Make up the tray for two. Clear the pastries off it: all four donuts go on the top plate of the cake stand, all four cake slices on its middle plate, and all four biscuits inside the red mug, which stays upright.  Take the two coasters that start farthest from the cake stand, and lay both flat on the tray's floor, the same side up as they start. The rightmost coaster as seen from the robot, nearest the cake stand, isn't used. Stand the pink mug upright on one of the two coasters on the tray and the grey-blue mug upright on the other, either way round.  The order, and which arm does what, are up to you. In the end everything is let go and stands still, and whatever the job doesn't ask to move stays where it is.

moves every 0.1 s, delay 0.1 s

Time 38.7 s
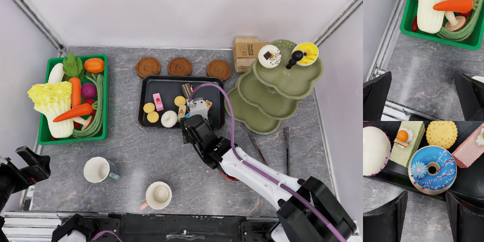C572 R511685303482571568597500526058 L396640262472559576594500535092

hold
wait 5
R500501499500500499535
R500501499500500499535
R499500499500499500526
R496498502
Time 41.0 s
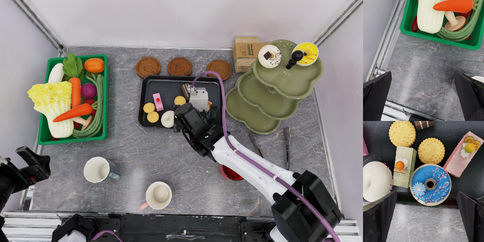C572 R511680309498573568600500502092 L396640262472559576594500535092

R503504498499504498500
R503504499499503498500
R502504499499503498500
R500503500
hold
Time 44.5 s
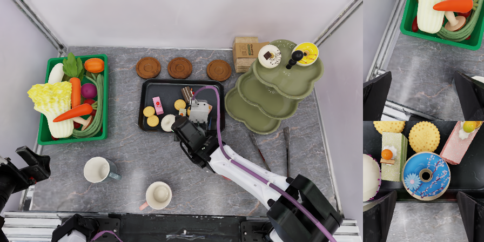C572 R512686301503573568600498497092 L396640262472559576594500535092

R499501498
R499501498
hold
hold
hold
hold
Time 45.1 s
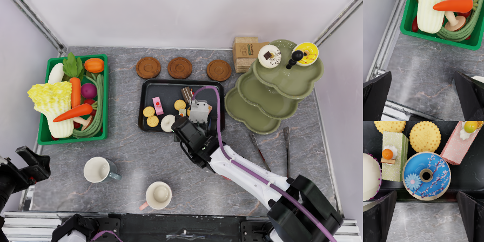C572 R512686301502573568600499498092 L396640262472559576594500535092

hold
R501501498500501500500
R501502497500503500500
R501502494500506500500
R501503492500508500500
R502503493500508500500
R503502496501506499500
R504501500501505499500
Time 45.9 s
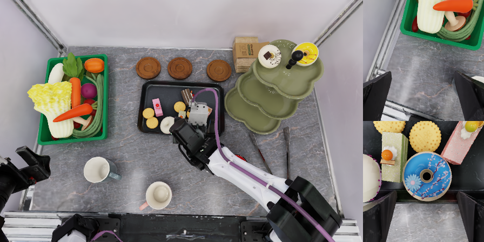C572 R511686298504574567600500495092 L396640262472559576594500535092

R504501501501505499500
R504493504501504499500
R503486506502504499500
R502477507502504500500
R501468509503503500500
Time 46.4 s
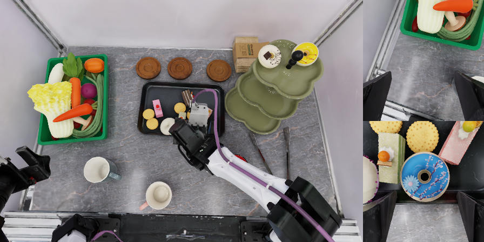C572 R512686297506576565600497494092 L396640262472559576594500535092

R499470510504503501500
R497473512505503503500
R496479513506503504500
R497484513506503504500
R495484514507503504500
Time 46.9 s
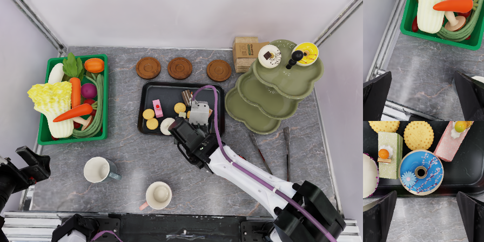C572 R513683296508577563600494494092 L396640262472559576594500535092

R495484514507503504500
R494484514507503504500
R495485513506503504500
R497489510505503503500
R498495506504502502500
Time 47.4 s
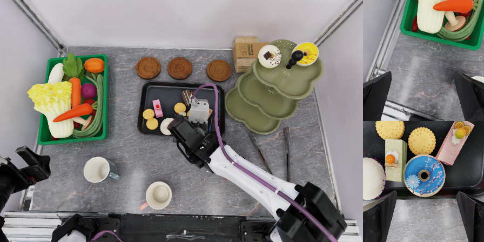C572 R512679299507575566600498492092 L396640262472559576594500535092

R499499503
hold
R501503499
R502504498
R502504498
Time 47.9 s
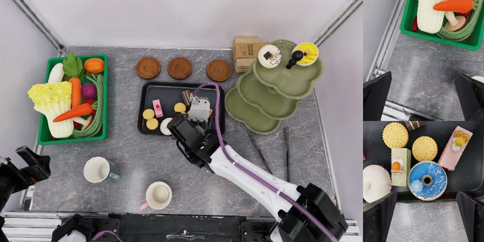C572 R511677300507573568600499491092 L396640262472559576594500535092

R502504497
R502504497
R502504497
R502504498
R502504498
R502504498
R501503498
R501502498
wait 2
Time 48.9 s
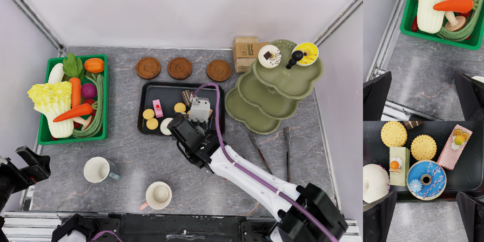C572 R512678300507573568600499491092 L396640262472559576594500535092

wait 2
R505495505499507500460
R510489510499515500460
R517480518499526500460
R524474526500536500487
R528481523499536498491
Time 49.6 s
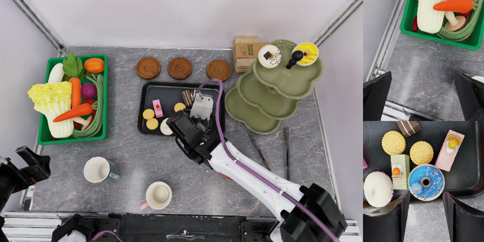C572 R513671305515572567597504475043 L396640262472559576594500535092

R532492514496533496500
R527503502495523494500
R520507496495514494500
R514508495496508495500
R510507497497505495500
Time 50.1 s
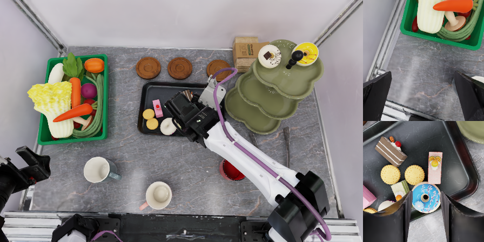C572 R519667308531574560587503451042 L396640262472559576594500535092

R507506500498503496500
R506505501498503496500
R505505502499502497500
R504503502
R503501501
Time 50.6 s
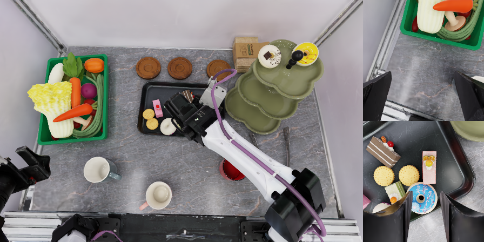C572 R520669308535574558586499448042 L396640262472559576594500535092

hold
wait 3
R501507503
R502515505
R504521508
R504528508
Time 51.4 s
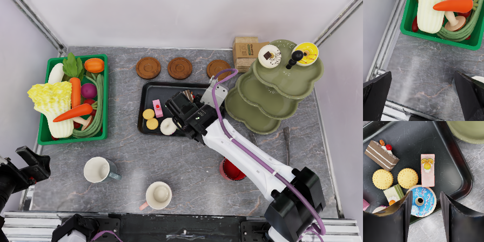C572 R522670309536573558585500447042 L396640262472559576594500535092

R504531507
R502531507
R501528507499497501500
R501526508500497501500
R501525507500497501500
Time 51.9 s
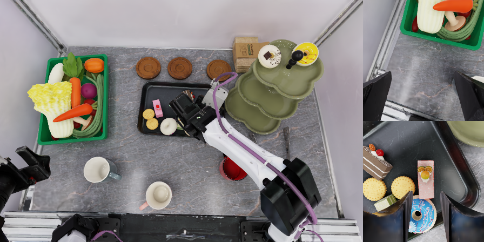C572 R524678312537573557584499446042 L396640262472559576594500535092

R500524506499497501500
R498519503499497501500
R497514501499497501500
R497510499499497501500
R497508498499497501500
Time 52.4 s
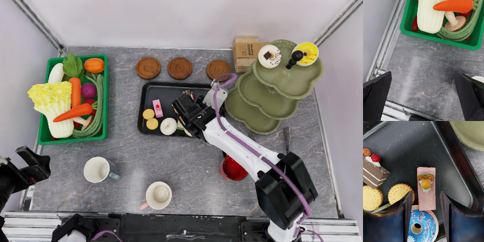C572 R525682314537572558584500446042 L396640262472559576594500535092

R497508497498497501500
R498509497498497501500
R498507497498498501500
R497505498
R497502499
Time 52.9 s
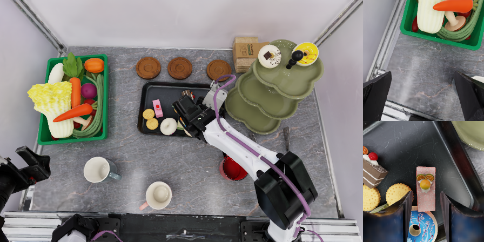C572 R525684314536573558585499448042 L396640262472559576594500535092

R497501499
R499501499
hold
hold
hold
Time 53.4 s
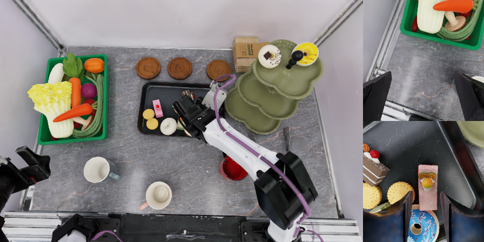C572 R524684314535574558586500448042 L396640262472559576594500535092

R501500500500500500472
R501500500500500500472
R500500500500500500479
R500500500500500500490
R500500500500500500490
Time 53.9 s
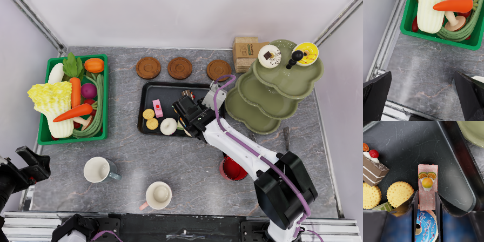C572 R524685313535574558586500448023 L396640262472559576594500535092

R500499500500500500491
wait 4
R507488500
R514476500
R524459497
R532443493501499500490
R538431482505496500490
R540427472507492500490
R542433460509489499490
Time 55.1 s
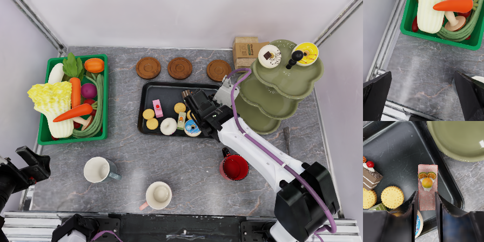C572 R534673311535573558586499449023 L396640262472559576594500535092

R541437459510487498490
R540442459511486498490
R539442462512486499490
R542445465513484499490
R545447467514483499490
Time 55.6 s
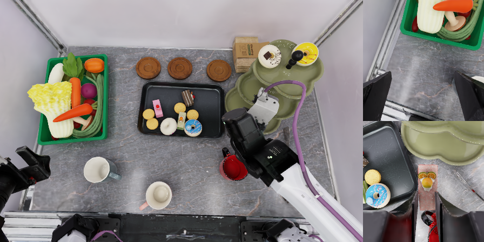C572 R553650292527565571593503462023 L396640262472559576594500535092

R552454476515480498490
R556459484516477497490
R559471501518473495490
R556479514519469494490
R548489530520464494490
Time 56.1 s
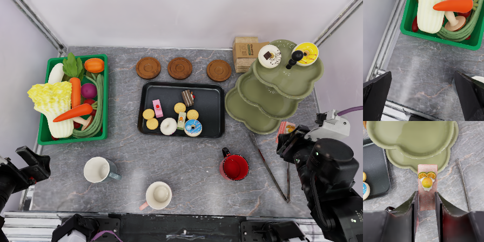C572 R583638282519552583596507474023 L396640262472559576594500535092

R541491542522461494490
R535490550525459493490
R534489553527460493490
R526484546527465492490
R520475538527470491490
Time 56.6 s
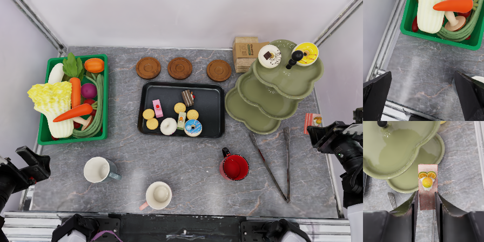C572 R606648294494543590599511501023 L396640262472559576594500535092

R506466527524477490490
R500462520520483490490
R497462514516489491490
R497466511513492493490
R498471509510494494490
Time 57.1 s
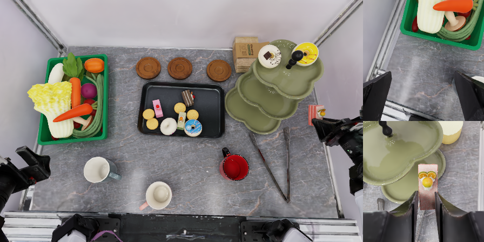C572 R608646299481531593598506518023 L396640262472559576594500535092

R498474507509495495490
R500477506507496495490
R499485504505497497490
R499493501
hold
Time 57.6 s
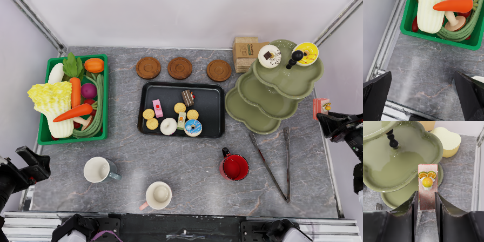C572 R608639301477524594597499523023 L396640262472559576594500535092

hold
R500502499
R500502499
R501502499
R501502499
R500501499
R500502499
hold
R501502499
R501502499
R500502499
R496502511499497501490
R491503522499493501490
R486503535499489501490
R482504543499485501490
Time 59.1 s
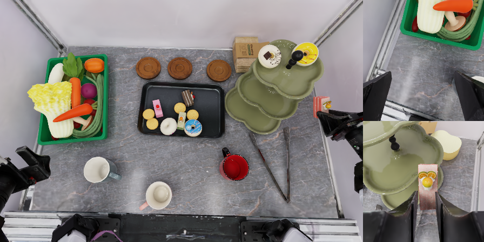C572 R607639305474524594596500527025 L396640262472559576594500535092

R480504545500484500490
R480503543501483500490
R481508535501483500490
R482515528500483500490
R484521518499485501490
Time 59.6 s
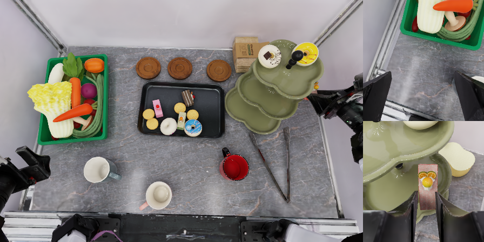C572 R602640319461524589591499541025 L396640262472559576594500535092

R485524512499486501490
R487519506499489502490
R489511504500491502490
R491506503500494501490
R493504503500495501490
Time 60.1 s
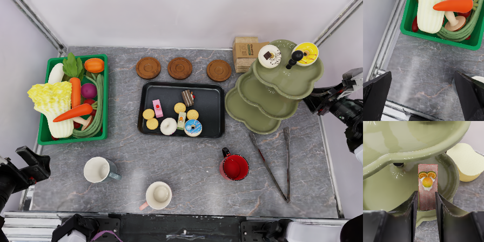C572 R600646322452525584587499550025 L396640262472559576594500535092

R493504503500496501490
R493504503499496502490
R494504503499496502490
R495504502499497501490
R497503500
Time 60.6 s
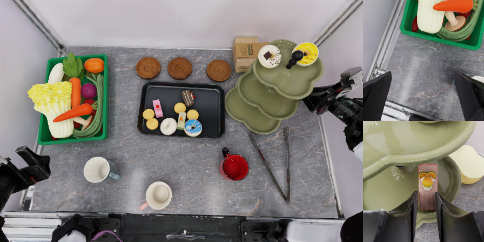C572 R599646323449524582585499553025 L396640262472559576594500535092

R498502498
hold
hold
hold
R500500500500501500514
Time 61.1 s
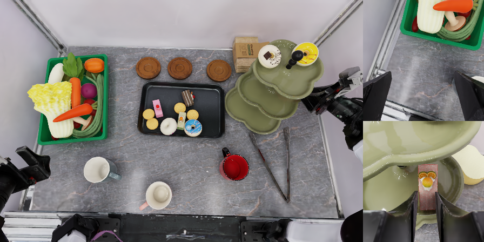C572 R598647323448524582584500554025 L396640262472559576594500535092

R500500500500501500512
R500499500500500500510
hold
hold
hold
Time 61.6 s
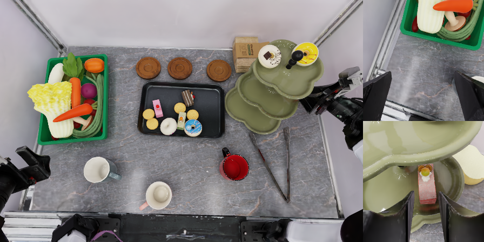C572 R598647323448524582584500554036 L396640262472559576594500535092

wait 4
R504488494500506500500
R508477489500511500500
R515475471500517500500
R521478455500522500500
R525489442499525501500
R529497439498527501500
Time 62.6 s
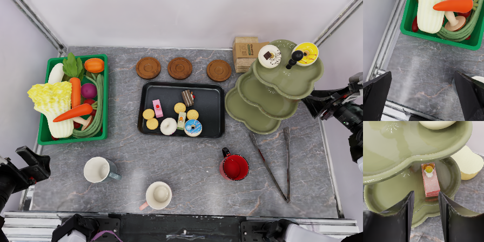C572 R601639312461524589591498541036 L396640262472559576594500535092

R497503450493518501500
R466505461488508501500
R438509472483499502500
R425517476479495503500
R425529479476495503500
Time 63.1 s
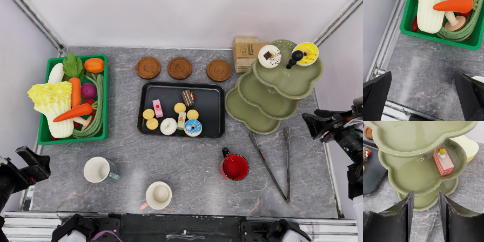C572 R590634299468528590594498534036 L396640262472559576594500535092

R429534482475497502500
R432536488476498501500
R435536492478499500500
R438538500480500499500
R440541507481500499500
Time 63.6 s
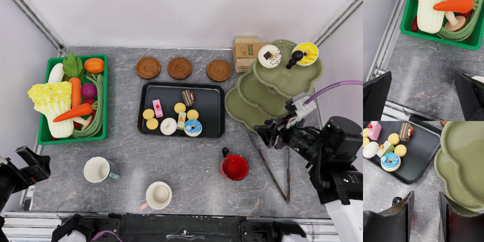C572 R553645293451551571585511551036 L396640262472559576594500535092

R442543515483501498500
R443540521487501499500
R443535527491500500500
R442532530493500501500
R449524530496500501500
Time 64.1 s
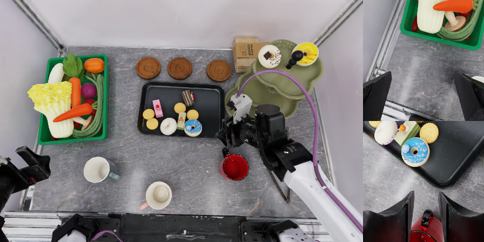C572 R528666295447569550581522555036 L396640262472559576594500535092

R457517527498501502500
R475506522501503502500
R489498518503504502500
R497494515505505502500
R498494514505504501500
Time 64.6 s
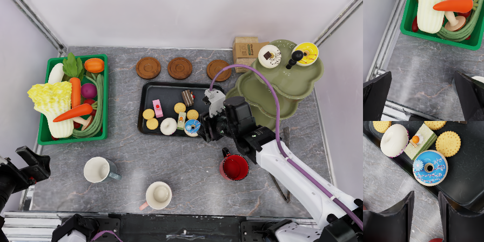C572 R517672298445571544579526556036 L396640262472559576594500535092

R499495513505504501500
R499496512504503501500
R499496510504503501500
R499497507502502500500
R499499505
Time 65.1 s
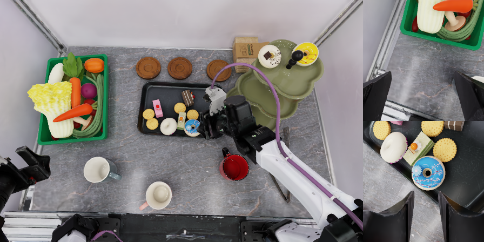C572 R517670301446569548580525554036 L396640262472559576594500535092

R500500502
R500502500
R500503498
R500502498
R500502498
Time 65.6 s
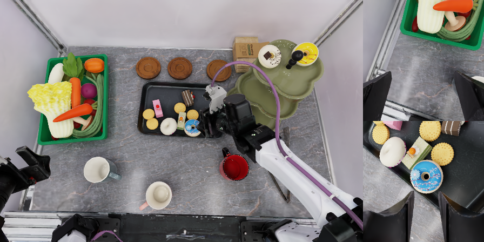C572 R517670302447569549581524554036 L396640262472559576594500535092

R500501498
R500501498
R500501498
R501501498
R501501498
R501501498500500500540
R501501498500500500540
R501501498500500500540
R501501498500500500517
